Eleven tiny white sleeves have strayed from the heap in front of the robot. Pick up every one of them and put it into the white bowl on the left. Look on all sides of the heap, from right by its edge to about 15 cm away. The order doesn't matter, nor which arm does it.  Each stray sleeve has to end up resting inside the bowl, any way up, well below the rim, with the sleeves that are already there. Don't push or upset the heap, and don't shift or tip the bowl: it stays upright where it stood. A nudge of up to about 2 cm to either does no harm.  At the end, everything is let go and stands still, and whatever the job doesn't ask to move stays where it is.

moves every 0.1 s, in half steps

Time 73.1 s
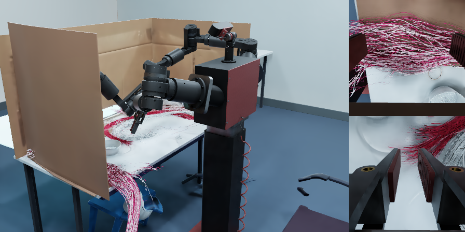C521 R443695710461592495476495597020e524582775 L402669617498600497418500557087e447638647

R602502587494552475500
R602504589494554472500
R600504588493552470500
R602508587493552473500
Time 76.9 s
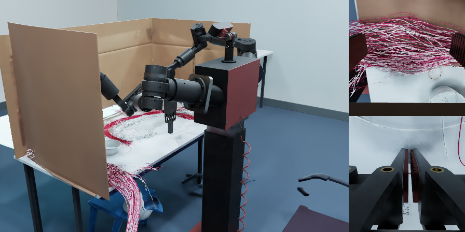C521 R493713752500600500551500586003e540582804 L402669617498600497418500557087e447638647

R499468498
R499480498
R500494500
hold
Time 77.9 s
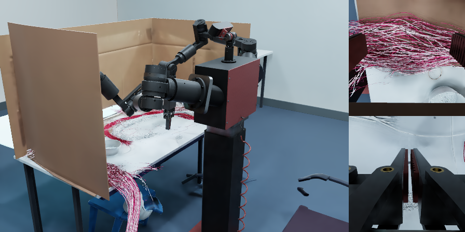C521 R489706749492600499547504588003e542578804 L402669617498600497418500557087e447638647

R418450434498486524500
R403454420498486524500
R397464412496486522500
R394474411496486522500
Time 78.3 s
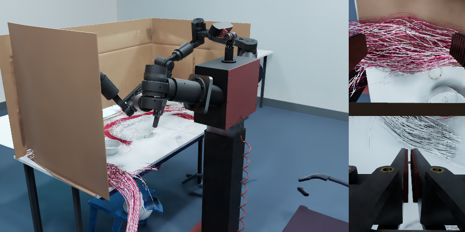C521 R470697733476597496537513592003e536576796 L402669617498600497418500557087e447638647

R393486410498486524500
R394492409498486524500
R394494409498486521500
R394494409498486521500
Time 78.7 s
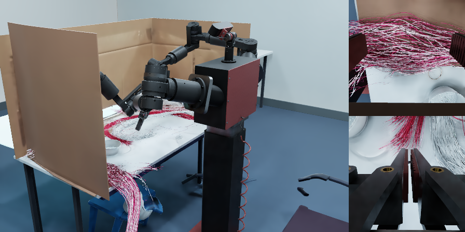C521 R444693713458590490523521595003e527581782 L402669617498600497418500557087e447638647

R394494409496486522500
R394494409496486522500
R395510413496488522500
R396524417496488522500
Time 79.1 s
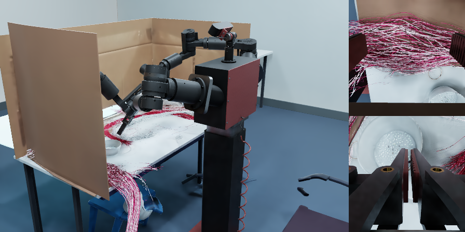C521 R424692696446583484510525596003e521589769 L402669617498600497418500557087e447638647

R415548440499490516500
R434562459497494510500
R458552476497498507500
R478536486498500504500
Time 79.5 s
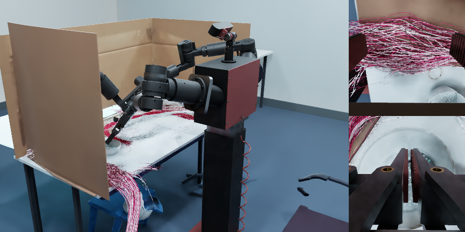C521 R408703688439577480502526596003e520603756 L402669617498600497418500557087e447638647

R491518494
R499506496
hold
hold
hold
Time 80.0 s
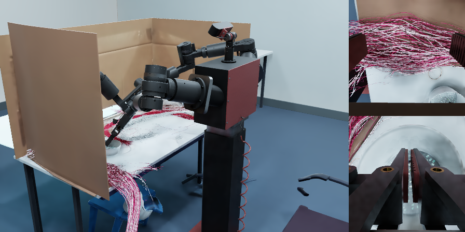C521 R407705687439576480502527596003e520605754 L402669617498600497418500557087e447638647

R500498500500500500519
R500498500500500500519
R507488503500500500514
R512478506
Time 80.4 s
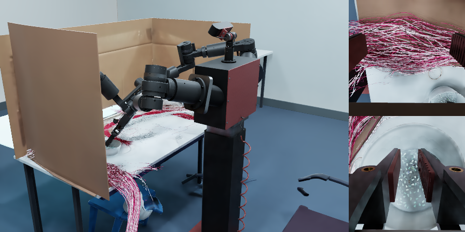C521 R408703686439576479502528596020e520603757 L402669617498600497418500557087e447638647

R530456521503496500500
R549438534504492499500
R577450555512474496500
R600470571518460494500
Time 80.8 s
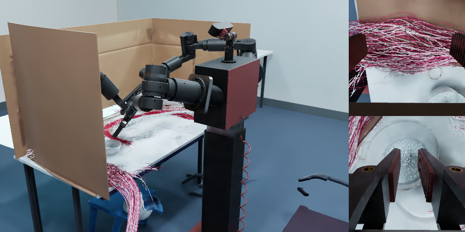C521 R421694694443579476488521597020e522592771 L402669617498600497418500557087e447638647

R612488580520454490500
R615500580523448488500
R613502578525446487500
R614504576527444486500
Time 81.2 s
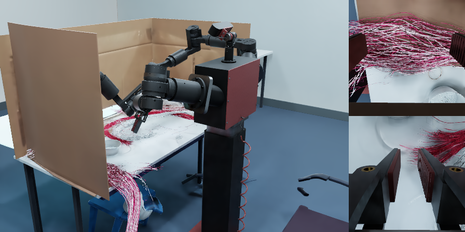C521 R446694710461588473448504585020e531585791 L402669617498600497418500557087e447638647

R613504574528442484500
R614504573528438484500
R614502573527440486500
R614504573527442486500
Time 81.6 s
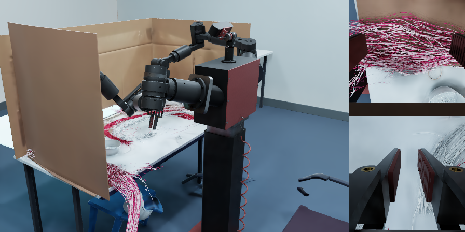C521 R470696725483596480414496551020e537581799 L402669617498600497418500557087e447638647

R613508571528442487500
R615510570526444488500
R614522568525450490500
R611532568523456491500
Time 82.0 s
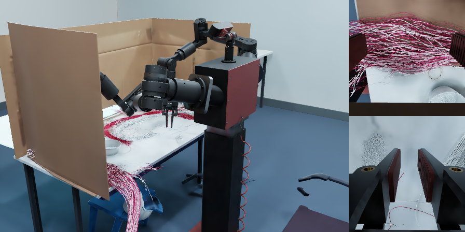C521 R495699739496600494401497512020e541576803 L402669617498600497418500557087e447638647

R591542558515472494500
R570550546508486497500
R544542527502494499500
R525530514
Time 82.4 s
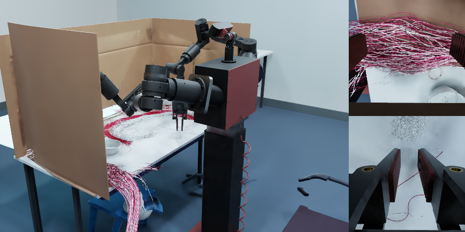C521 R507708747499600500400499501020e544577806 L402669617498600497418500557087e447638647

R512514506
R505504504
hold
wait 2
R500508500500500500493
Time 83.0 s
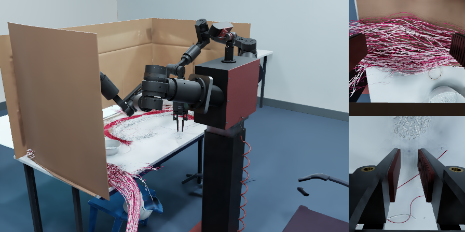C521 R508709748499600500400499501020e545577807 L402669617498600497418500557087e447638647

R499514498500500500493
R502518499502500499495
R502518499
R500516500
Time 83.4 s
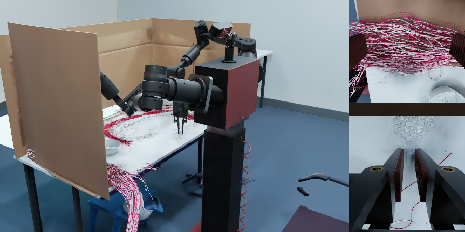C521 R508713748499600500400499501013e543579806 L402669617498600497418500557087e447638647

R500512500
R501508502
R500506500
hold
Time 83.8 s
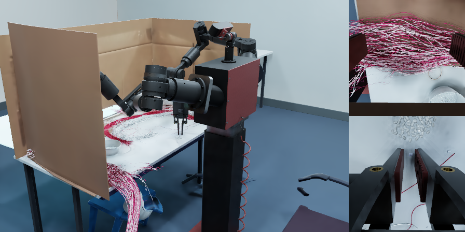C521 R508714748499600500400499501013e543580806 L402669617498600497418500557087e447638647

hold
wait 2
R500500500500500500495
R502500499500500500495
R503500500500500500495
